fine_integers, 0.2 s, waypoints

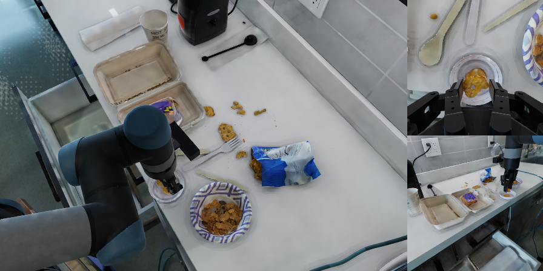R 404 -54 56, 1 0 -100, -19 -98 0, 39. Camera 265 -299 815, 35 30 -89, 65 -76 0
40424,-5371,5551,-31239,2972,-106,3906

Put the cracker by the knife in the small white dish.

40440,-5400,4746,-31241,2971,-91,3893
